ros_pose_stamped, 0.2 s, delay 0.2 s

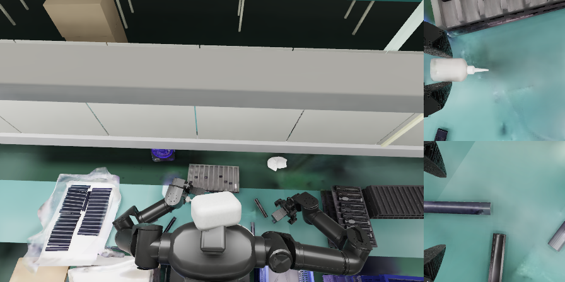R 256 -420 53, 0 0 -100, 83 56 0, 92. L 330 172 61, -1 -1 -100, -97 24 1, 35. Camera -83 7 1436, 52 1 -85, 3 -100 1
right_pose: {position: {x: 0.2565, y: -0.4204, z: 0.0531}, orientation: {x: -0.467, y: -0.884, z: -0.001, w: 0.002}}
right_gripper: {position: 0.0924}
left_pose: {position: {x: 0.3301, y: 0.1716, z: 0.0614}, orientation: {x: 0.615, y: -0.788, z: 0.001, w: 0.008}}
left_gripper: {position: 0.0346}

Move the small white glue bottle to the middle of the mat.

right_pose: {position: {x: 0.2564, y: -0.4205, z: 0.0531}, orientation: {x: -0.467, y: -0.884, z: -0.002, w: 0.002}}
left_pose: {position: {x: 0.3090, y: 0.1227, z: 0.0678}, orientation: {x: 0.499, y: -0.867, z: -0.001, w: 0.001}}
left_gripper: {position: 0.0199}
